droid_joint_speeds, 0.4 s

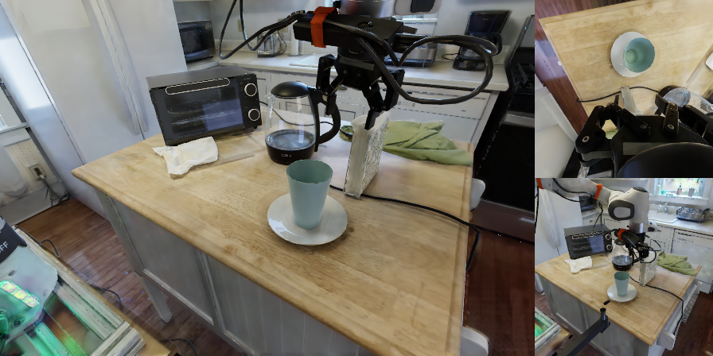R joints -17 23 -31 -96 20 115 -40, 492 -438 216, 10 7 -99, 24 97 9, 80. Camera 17 -559 398, 70 46 -55, 52 -85 -4

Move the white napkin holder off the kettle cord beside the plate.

[-0.07, 0.25, 0.12, 0.38, 0.06, -0.03, -0.07, 0.09]
